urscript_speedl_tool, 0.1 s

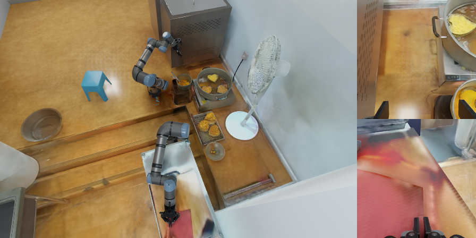R -57 1449 -25, 1 64 -77, -100 0 -2, 9. L 22 1398 1658, 48 86 16, 28 2 -96, 88. Camera 1495, 0 87 50, 100 0 0

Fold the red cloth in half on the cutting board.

speedl(in_tool([0.044, -0.006, -0.030, 0.00, 0.00, 0.00]), a=5) # right
rq_move(255) # right
speedl(in_tool([0.000, 0.000, 0.000, 0.00, 0.00, 0.00]), a=5) # left
rq_move(0) # left
